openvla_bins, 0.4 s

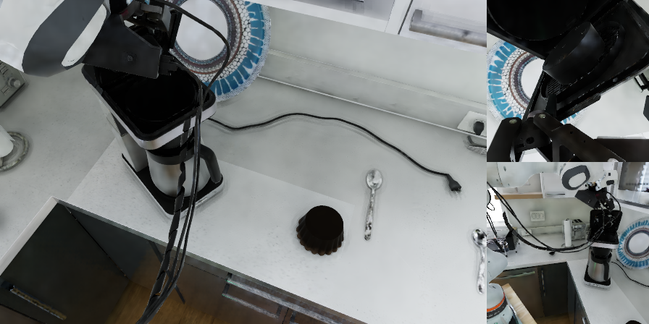R -195 -232 601, -16 -8 98, -97 -17 -17, 87. Camera 847, 0 -57 -82

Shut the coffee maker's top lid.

146 160 134 148 96 140 254
